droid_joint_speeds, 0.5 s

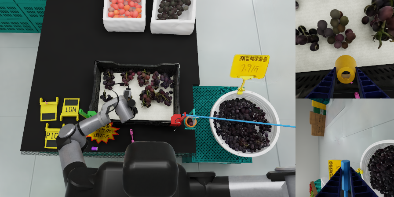R joints -9 -115 85 -68 -82 -47 45, 258 -790 342, 76 -42 -49, -54 1 -84, 17. L joints -50 34 -48 -100 42 91 34, 392 91 120, 24 -4 -97, -10 -100 1, 41. Camera 79 -8 1394, 29 -1 -96, 1 -100 2

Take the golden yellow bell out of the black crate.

[0.00, 0.00, 0.00, 0.00, 0.00, 0.00, 0.00, 1.00, -0.07, 0.27, 0.06, -0.14, 0.51, -0.24, 1.07, 0.76]
